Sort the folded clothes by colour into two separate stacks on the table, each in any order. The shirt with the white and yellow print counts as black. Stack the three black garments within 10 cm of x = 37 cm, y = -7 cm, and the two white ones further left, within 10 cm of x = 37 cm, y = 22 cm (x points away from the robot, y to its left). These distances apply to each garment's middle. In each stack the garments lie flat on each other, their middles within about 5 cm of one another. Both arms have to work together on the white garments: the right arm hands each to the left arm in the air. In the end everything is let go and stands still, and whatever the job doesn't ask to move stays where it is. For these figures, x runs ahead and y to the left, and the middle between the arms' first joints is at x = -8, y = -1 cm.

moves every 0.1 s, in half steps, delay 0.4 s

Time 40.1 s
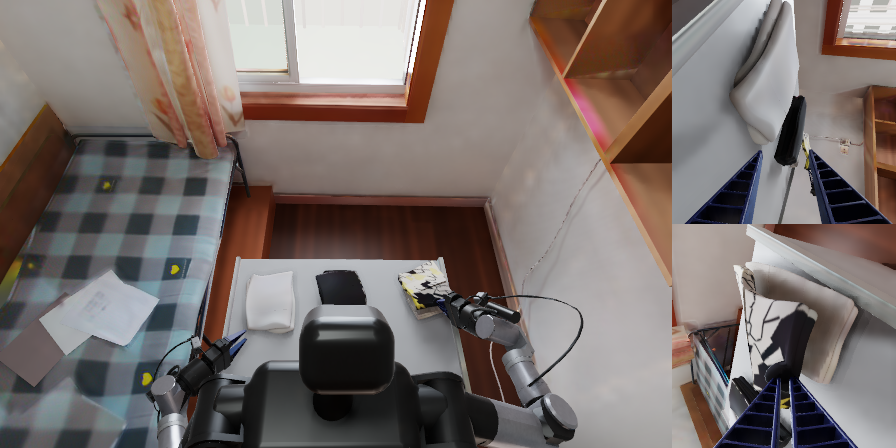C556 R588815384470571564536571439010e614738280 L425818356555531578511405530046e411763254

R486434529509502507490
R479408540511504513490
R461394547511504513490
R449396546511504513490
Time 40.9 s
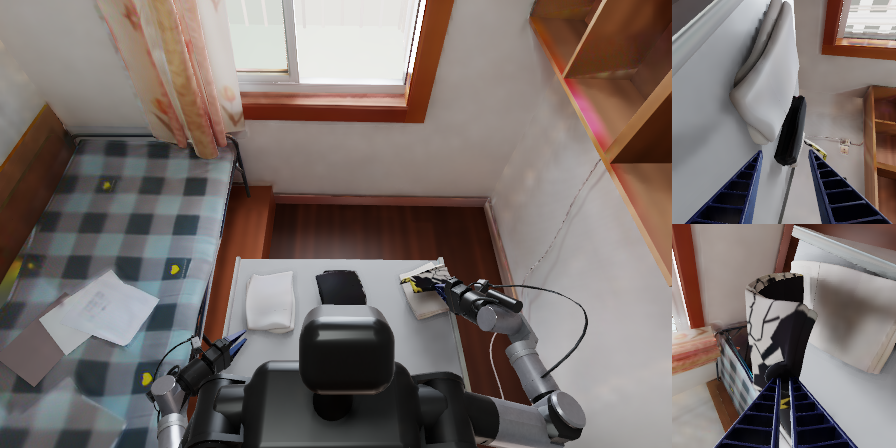C556 R580793394466562570526578443010e617733283 L425818356555531578511405530046e411763254

R364484502
R364482504500498500490
R366484504
R364482504500498498490
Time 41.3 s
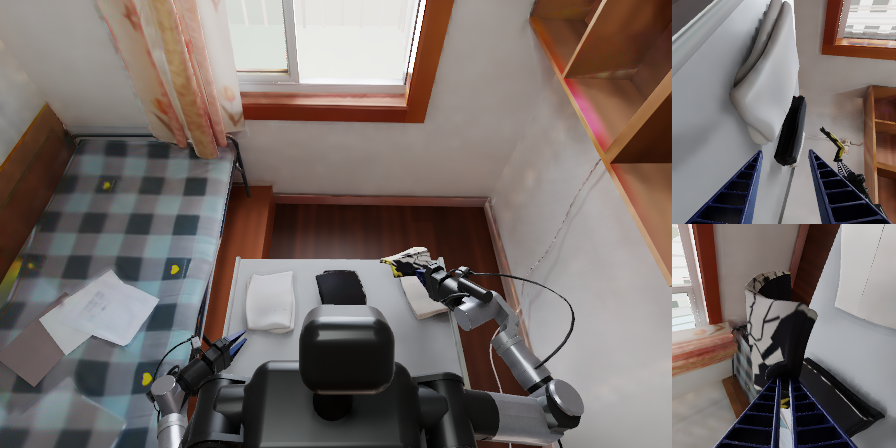C556 R562785398467561572523579444010e616734288 L425818356555531578511405530046e411763254

R366486502
R364484500
R381506487500500500490
R396524474498500498490e413548520
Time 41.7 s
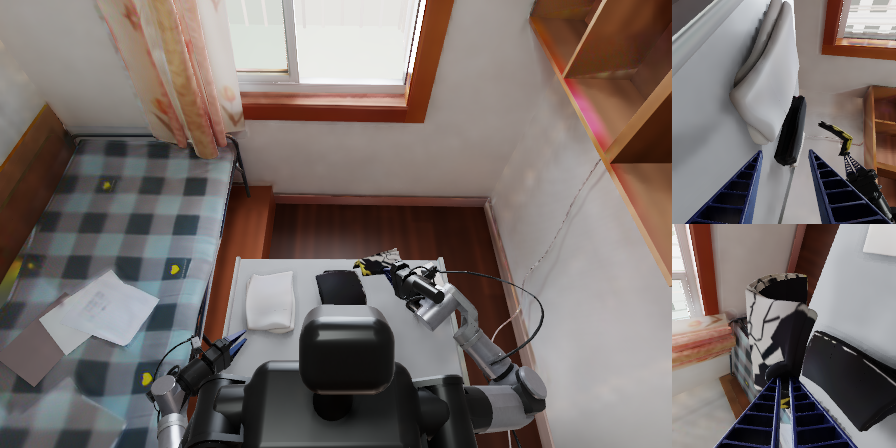C556 R537783398468562571524578442010e604748299 L425818356555531578511405530046e411763254

R442558448492498497490
R481578431490498497490
R509594425490500495490
R511592427492498497490
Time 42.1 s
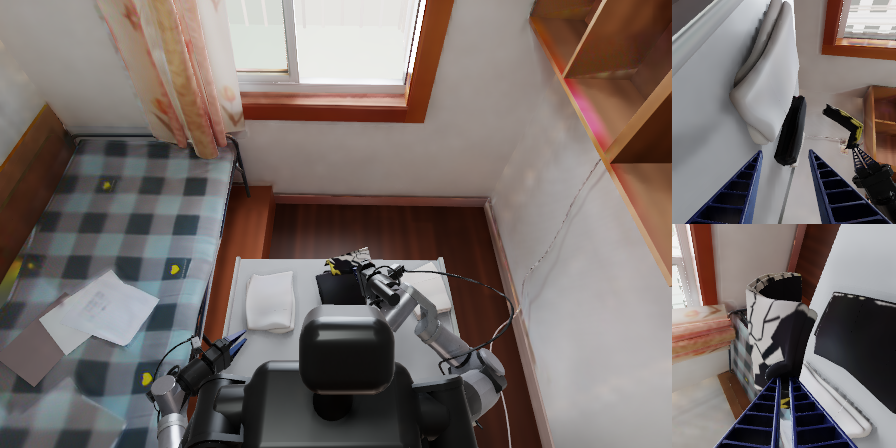C556 R510784396470564571525577441010e588759308 L425818356555531578511405530046e411763254

R513588437494500496490
R514586441494500498490e503516426
R511572455e498512440
R507560465494500498490
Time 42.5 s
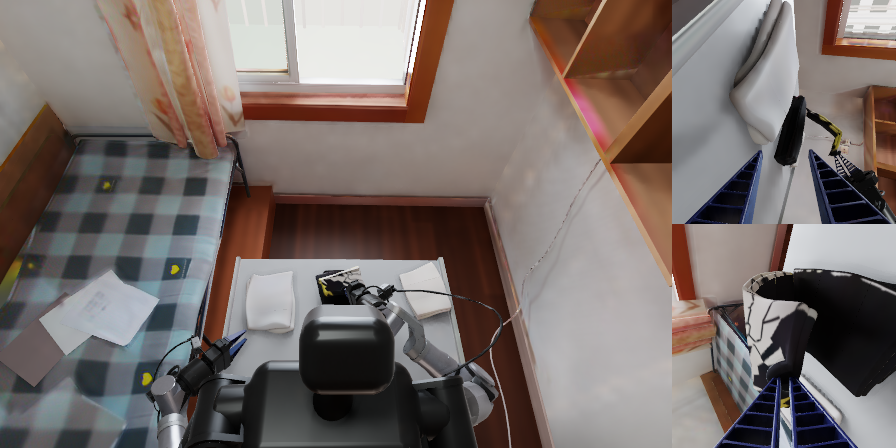C556 R508798384471568568527574438010e584764301 L425818356555531578511405530046e411763254

R505540480
R501530486
R502516494500500500522
R500508496500500500522
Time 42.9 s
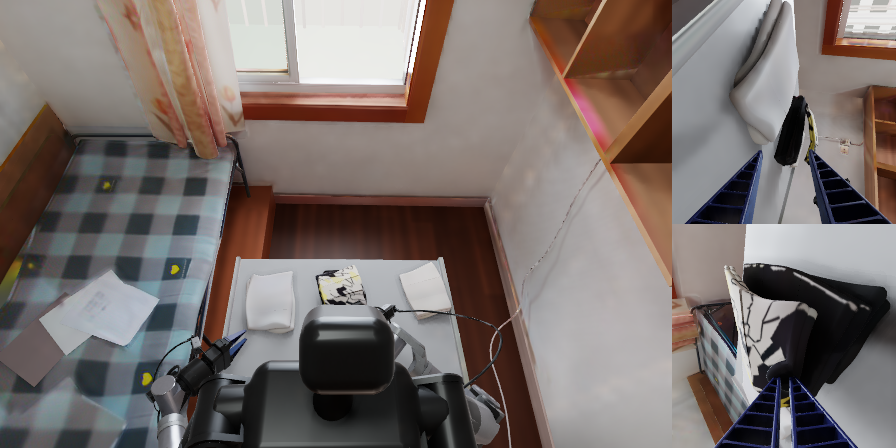C556 R511815373471571565528571435010e586767288 L425818356555531578511405530046e411763254

R500502498500500500517
hold
hold
hold
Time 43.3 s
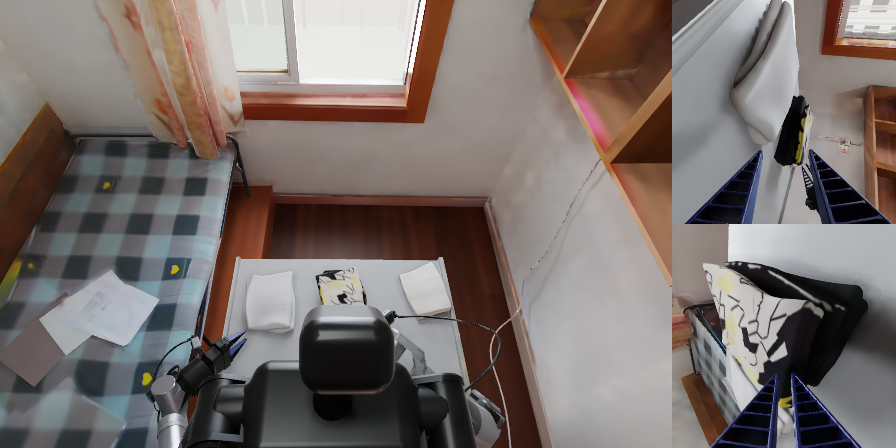C556 R511818372471571565529571435028e585767285 L425818356555531578511405530046e411763254

hold
hold
hold
hold
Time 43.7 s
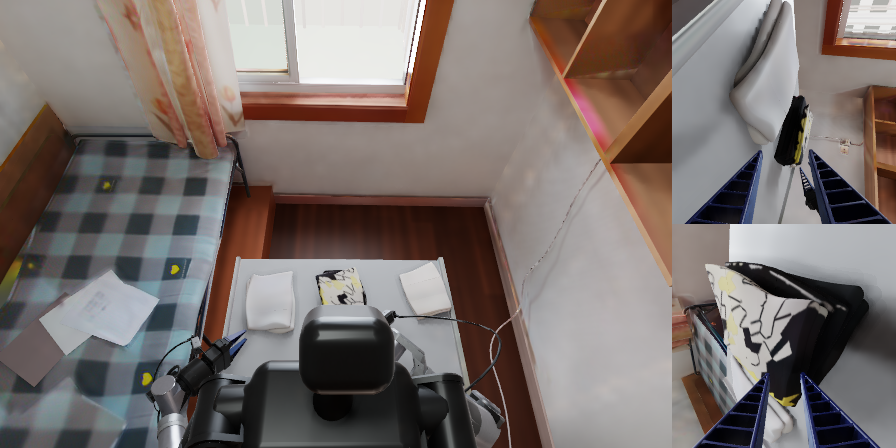C556 R511818372471571565529571435030e585767285 L425818356555531578511405530046e411763254

hold
hold
R505486490
R508472477
